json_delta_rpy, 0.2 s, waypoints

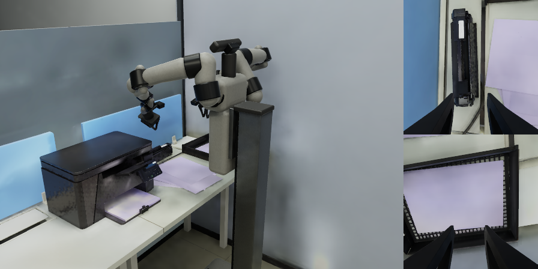R 420 -368 245, 2 9 -100, 98 -17 1, 32. L 534 -50 239, 20 -49 -85, -98 -4 -21, 34. Base. Camera -739 1184 836, 57 -75 -34, -79 -61 0

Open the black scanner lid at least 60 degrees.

{"right": {"position": {"x": -0.1, "y": 0.1, "z": -0.2}, "rotation": {"roll": 0.0, "pitch": 0.0, "yaw": 0.1}}, "left": {"position": {"x": -17.7, "y": 36.0, "z": 38.6}, "rotation": {"roll": 0.7, "pitch": -0.6, "yaw": 0.2}, "grip": 0.41}}
